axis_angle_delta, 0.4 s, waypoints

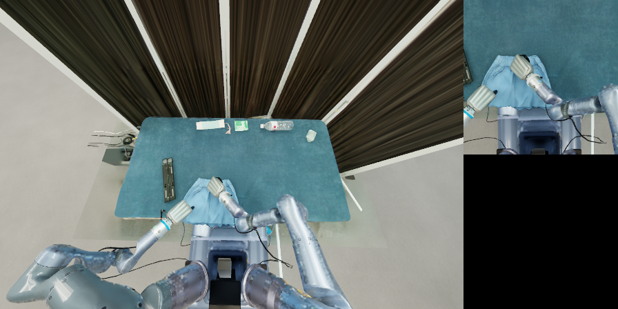R 334 79 21, 0 0 -100, 52 85 0, 3, tips -13 98 106, -30 108 134, -33 76 90, -45 76 72, -61 78 61. L 194 241 33, 0 0 -100, 65 -76 0, 4, tips -7 97 106, 10 109 135, 18 76 89, 32 78 74, 50 79 67. Camera 227 -7 858, 36 1 -93, 3 -100 0

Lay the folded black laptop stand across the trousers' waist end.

right position: 0.2 -1.8 3.4; rotation: -0.59 -0.72 -0.37 0.2; gripper: 1.5; thumb: 0.0 0.0 0.1; index: 0.0 0.2 0.1
left position: 4.3 2.8 4.3; rotation: -0.12 0.16 0.98 15.5; gripper: 3.7; thumb: 0.2 -0.4 1.0; index: 0.1 1.2 0.4
